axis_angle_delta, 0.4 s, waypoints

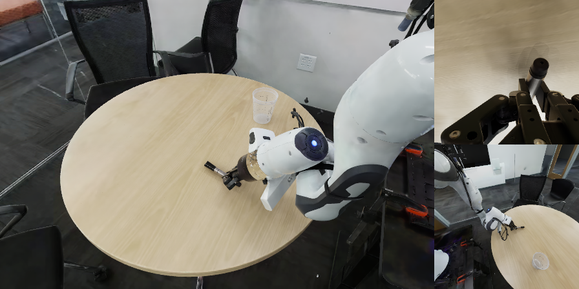R 597 126 24, 57 -17 -80, 25 97 -2, 16. Camera 409 586 658, 31 -64 -71, -90 -43 -1

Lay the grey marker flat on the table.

position: 1.0 0.4 -0.3; rotation: 0.58 -0.70 -0.42 1.8; gripper: 0.0
